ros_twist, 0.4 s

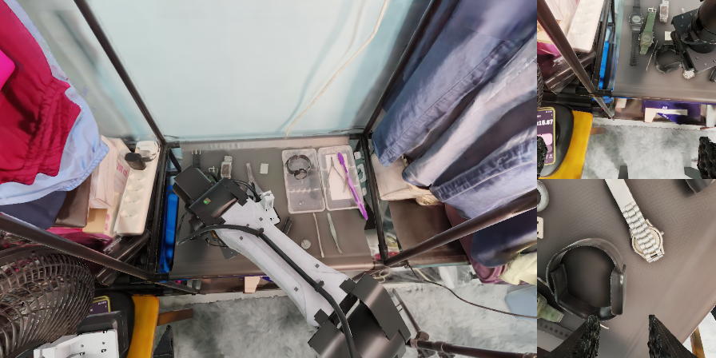R 331 59 83, 11 -3 -99, -93 -35 -9, 32. L 149 185 300, 69 1 -73, 0 -100 0, 94. Camera 152 8 754, 41 -5 -91, -11 -99 0

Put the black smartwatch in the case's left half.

right_twist: {linear: {x: 0.016, y: 0.022, z: -0.044}, angular: {x: -0.05, y: 0.05, z: 0.01}}
right_gripper: {position: 0.034}
left_twist: {linear: {x: 0.000, y: 0.000, z: 0.000}, angular: {x: 0.00, y: 0.00, z: 0.00}}
left_gripper: {position: 0.094}
